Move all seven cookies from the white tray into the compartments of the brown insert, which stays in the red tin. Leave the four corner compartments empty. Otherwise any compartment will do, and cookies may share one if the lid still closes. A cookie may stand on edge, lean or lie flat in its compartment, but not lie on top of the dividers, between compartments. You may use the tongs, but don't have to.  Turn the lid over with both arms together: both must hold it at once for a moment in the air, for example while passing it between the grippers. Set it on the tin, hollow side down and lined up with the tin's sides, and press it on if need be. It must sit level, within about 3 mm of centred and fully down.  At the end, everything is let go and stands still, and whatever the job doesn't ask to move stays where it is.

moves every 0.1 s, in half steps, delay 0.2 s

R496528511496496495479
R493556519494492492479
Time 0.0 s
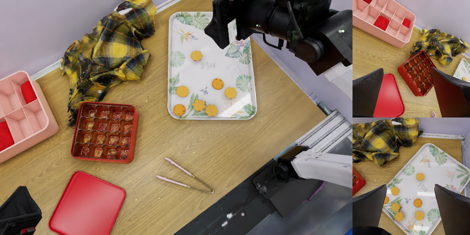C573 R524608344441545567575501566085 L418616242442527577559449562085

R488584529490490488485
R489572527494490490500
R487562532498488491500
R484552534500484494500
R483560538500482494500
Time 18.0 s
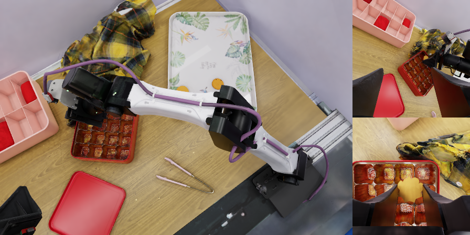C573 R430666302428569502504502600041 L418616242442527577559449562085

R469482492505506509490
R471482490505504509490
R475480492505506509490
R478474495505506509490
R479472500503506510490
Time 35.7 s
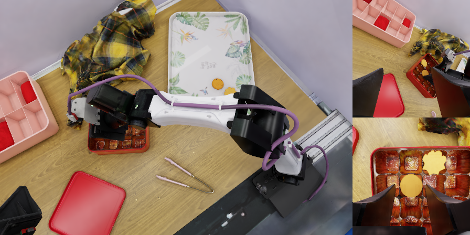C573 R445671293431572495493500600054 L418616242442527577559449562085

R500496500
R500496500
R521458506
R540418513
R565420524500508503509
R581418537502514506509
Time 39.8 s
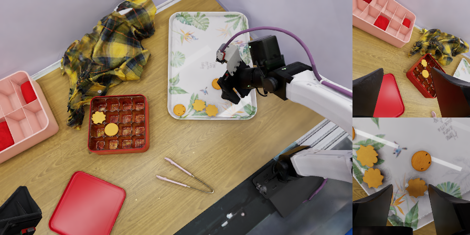C573 R541674330447579532554501584063 L418616242442527577559449562085

R513520494501490502500
R513520494501490502500
R513518497503492503500
R509514495503492503500
R505512493503492503500
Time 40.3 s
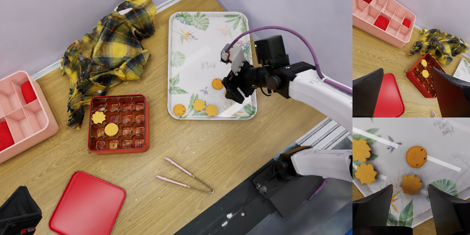C573 R544675331447579532552501585063 L418616242442527577559449562085

R499508493503492503500
R498508491503492503500
R498508491503492503500
R498508491500494503500
R499506493500494503500
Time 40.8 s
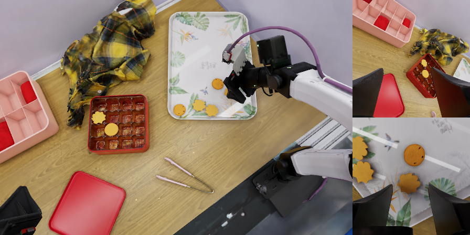C573 R545676331447578532552500586063 L418616242442527577559449562085

R497502497
hold
hold
hold
hold
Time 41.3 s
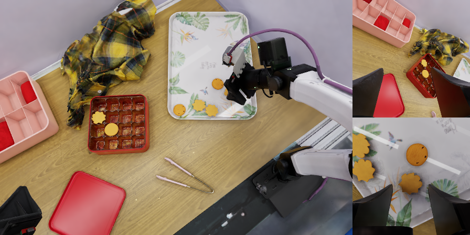C573 R545677330445578530549501587063 L418616242442527577559449562085

hold
R497510500
R496518498
R496524498
R494522500
R494512502
R494510505
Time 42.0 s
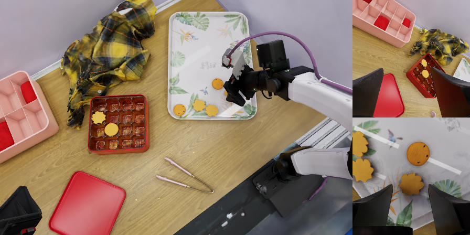C573 R545680329445578530549502587063 L418616242442527577559449562085

R494512502
R496518501
R496514498
R496506501
R496500501
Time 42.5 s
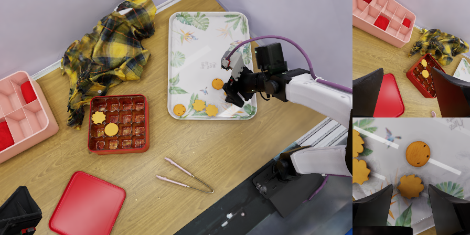C573 R545682330445578530549501587063 L418616242442527577559449562085

R496500501
hold
hold
hold
hold
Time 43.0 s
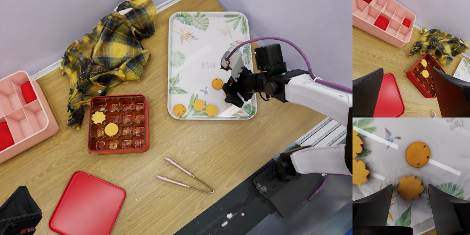C573 R544683330444577530548501588063 L418616242442527577559449562085

hold
hold
hold
R503500503502502499466
R501500502502502499466
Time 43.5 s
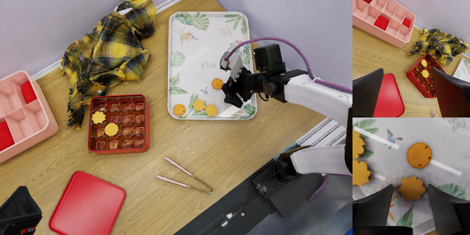C573 R544683330444577530549501587063 L418616242442527577559449562085

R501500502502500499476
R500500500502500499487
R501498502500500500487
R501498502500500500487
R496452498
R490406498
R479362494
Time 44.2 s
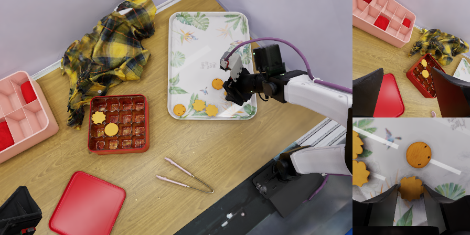C573 R544683330445578531550501587044 L418616242442527577559449562085

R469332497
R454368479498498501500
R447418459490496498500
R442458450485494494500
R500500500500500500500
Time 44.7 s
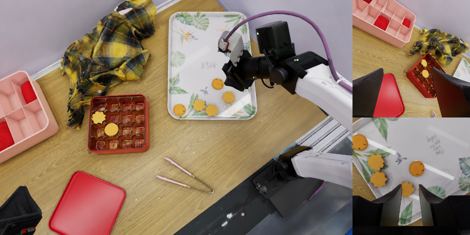C573 R537659331442574534547497588030 L418616242442527577559449562085

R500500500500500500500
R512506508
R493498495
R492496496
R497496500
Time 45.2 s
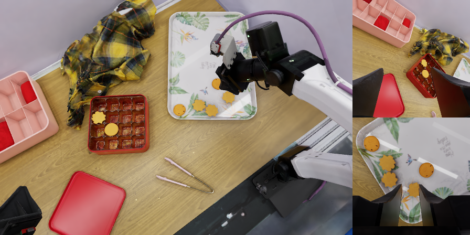C573 R533659327443576530545499589030 L418616242442527577559449562085

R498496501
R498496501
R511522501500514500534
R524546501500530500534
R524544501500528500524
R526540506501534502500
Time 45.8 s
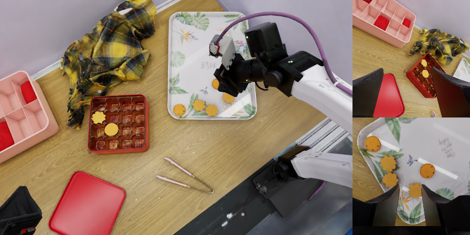C573 R533660327443577530547499589051 L418616242442527577559449562085

R518522521508536504500
R520526520508538504500
R517518517505530503500
R513510518505526503500
R508506519508524504500
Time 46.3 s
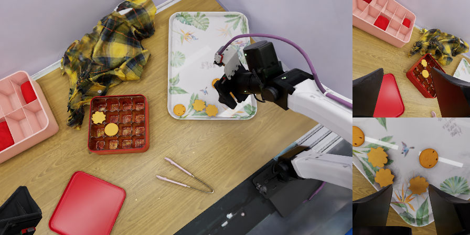C573 R538672325451579537561501579064 L418616242442527577559449562085

R513512515507522502500
R512514511504520502500
R510510512504518502500
R509506514505518503500
R509510511504518502500
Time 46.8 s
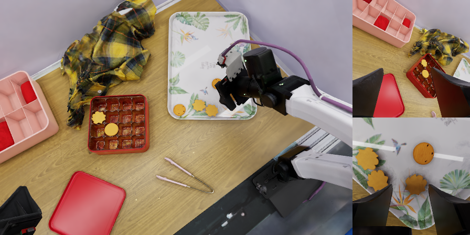C573 R541675326455579542569500572064 L418616242442527577559449562085

R512512508503518500500
R508506509504514502500
R505502509504510502500
R502500509504506502500
R502498509503506500500
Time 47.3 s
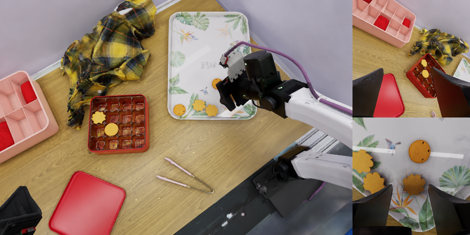C573 R542677326458578546574501567064 L418616242442527577559449562085

R502498506
R502500506
R501500504
hold
hold
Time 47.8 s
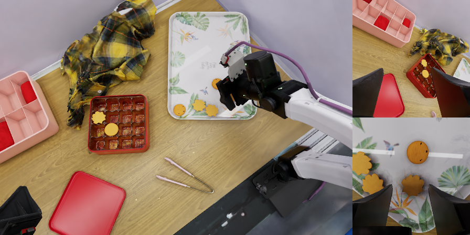C573 R542677327459578547575500566064 L418616242442527577559449562085

hold
hold
hold
R503512497
R504520499500502500500
R506524498
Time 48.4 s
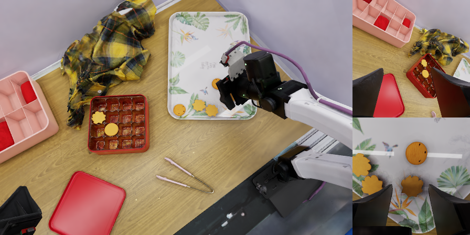C573 R542677327459577548576500565064 L418616242442527577559449562085

R504522502500504500500
R502512506
R499510508
R501512507
R501516507
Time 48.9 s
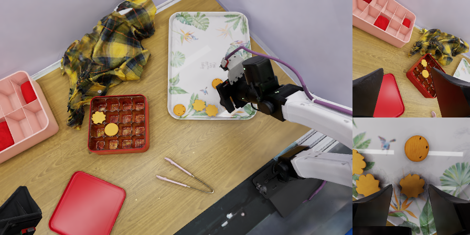C573 R543682326460578548577500564064 L418616242442527577559449562085

R501510504
R500504506
R500496506
R501498504
hold
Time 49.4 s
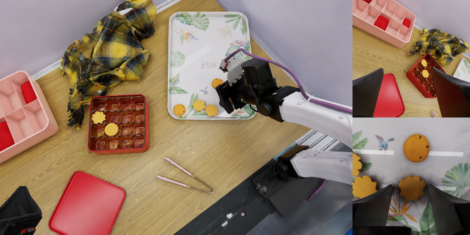C573 R543684326460578548577500564064 L418616242442527577559449562085

hold
hold
hold
R501498502500500500472
R500498500500500500472
R500500500500500500480
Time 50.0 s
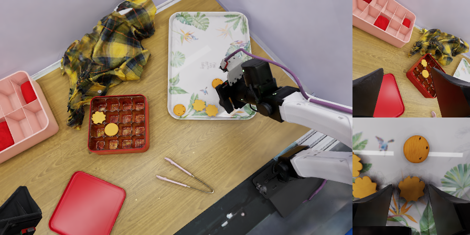C573 R543684326460578549577500564056 L418616242442527577559449562085

R498498501500500500495
R500498500500500500495
R500498500500500500495
R500500500500500500505
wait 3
R494454500
R487408498
R469368495
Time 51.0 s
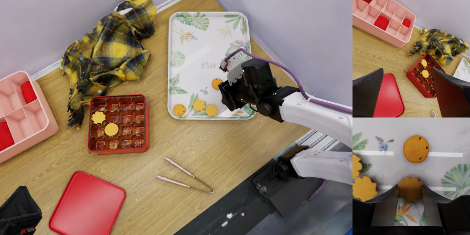C573 R543684326460578548577500564041 L418616242442527577559449562085

R450346493
R438390473496492498500
R440442457489488493500
R464484460487490490500
R455500465489486491500
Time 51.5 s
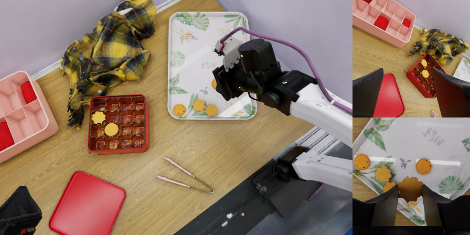C573 R531659326454574550573499568041 L418616242442527577559449562085

R443496472493484495500
R429488478499480498500
R415482477501478502500
R412480480501478502500
R407480479503478503500
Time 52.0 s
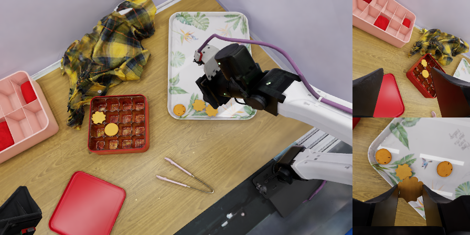C573 R522661319453578540565500576041 L418616242442527577559449562085

R428480490503486503500
R428480490504486505500
R423478489504486505500
R405476486505480506500
R422478488505484506500
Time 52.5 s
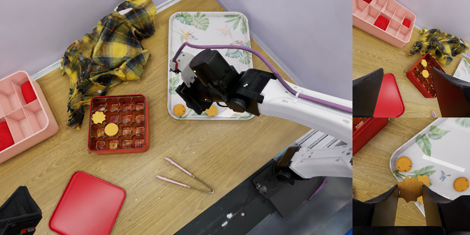C573 R507661314448579532554501584041 L418616242442527577559449562085

R423478489505484506500
R419476487504482507500
R402474483504478507500
R422480485504482505500
R425482482504480505500
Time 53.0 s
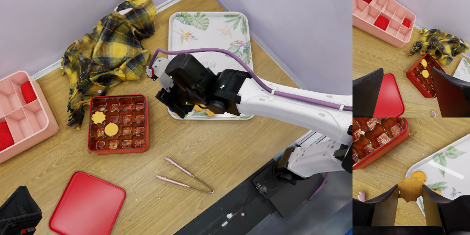C573 R494660311444579527545501589041 L418616242442527577559449562085

R421482481504478505500
R404478476504474505500
R424482478503476503500
R427486473501476502500
R429488471500474500500
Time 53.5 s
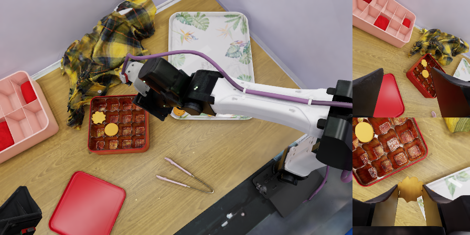C573 R477658307440577522534500594041 L418616242442527577559449562085

R412486467500470500500
R429490468500474500500
R435492466500474500500
R435492466499472498500
R415486464500470500500
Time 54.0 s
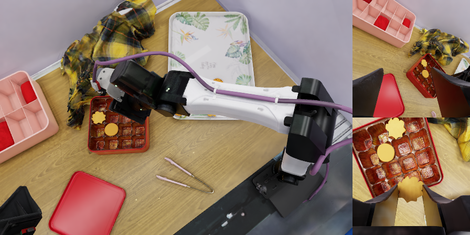C573 R465657304437576516525500597041 L418616242442527577559449562085

R432488469500474500500
R437494462499470498500
R437494462500468497500
R426490465500466500500
R422508461500468500500
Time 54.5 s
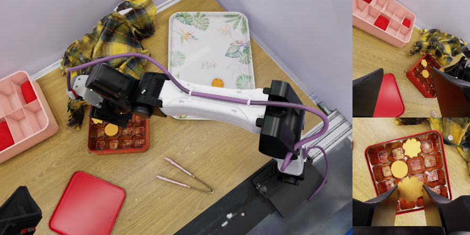C573 R450656300435576508512500599041 L418616242442527577559449562085

R434524456499470496500
R449528462499474496500
R469538469498480494500
R487538475499486496500
R490534482499490498500
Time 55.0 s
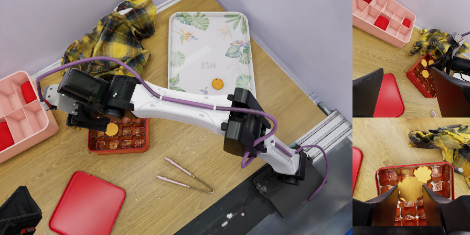C573 R437659296434575500500499600041 L418616242442527577559449562085

R487528485498490501500
R487532485500490503500
R489536483500490500500
R489536483500492500500
R487530485500492503500
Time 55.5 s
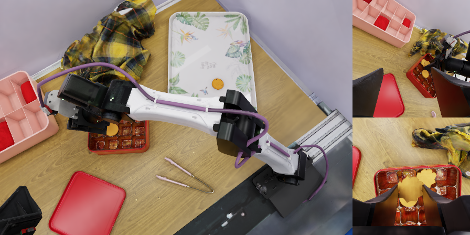C573 R436665295436576499498500600041 L418616242442527577559449562085

R487528485500492503500
R488528486500492503500
R488518489500492503500
R490516488500492503500
R492514488500492500500
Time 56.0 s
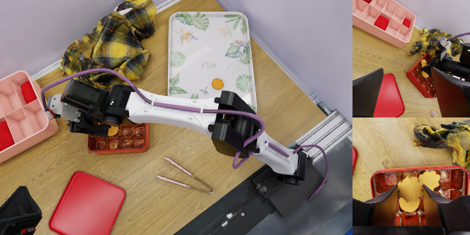C573 R435669294435576499498500600041 L418616242442527577559449562085

R494512487500492500500
R494512487500492500500
R494510487500492500500
R494508487498492501500
R495504491
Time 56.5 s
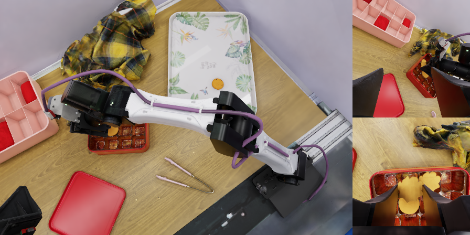C573 R435670294436576498497500600041 L418616242442527577559449562085

R496498495
R497496500
R498496501
hold
hold
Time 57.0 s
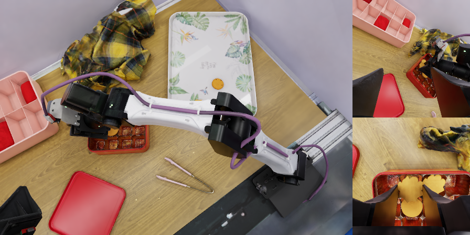C573 R434671292435576496494500600041 L418616242442527577559449562085

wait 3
R500498503500502500515
R500498503500502500515
R500498503500502500512
hold
hold
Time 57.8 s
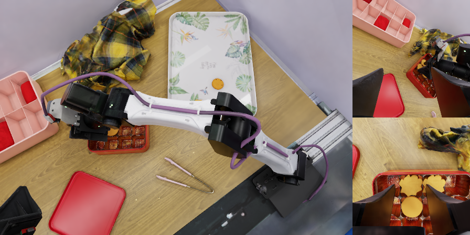C573 R434671292435576495493501600055 L418616242442527577559449562085

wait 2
R524464513
R548428522
R572432533502508499509
R593434542501514502509
R591444543503516503507
R583458545504518507500
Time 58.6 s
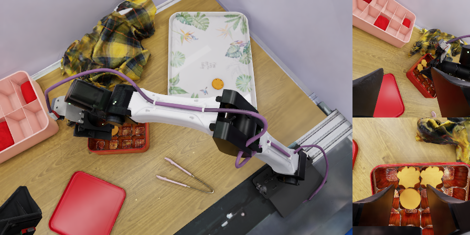C573 R440669294437578496496502600059 L418616242442527577559449562085

R573470546504518507500
R578480546504518507500
R559474542504516507500
R559470545505516509500
R560468543506518510500
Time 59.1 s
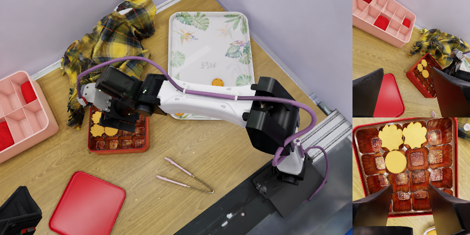C573 R459668302440580502506502600063 L418616242442527577559449562085

R577476545505518509500
R565476540505516506500
R562474542505516509500
R563478541506516508500
R579486541504516505500
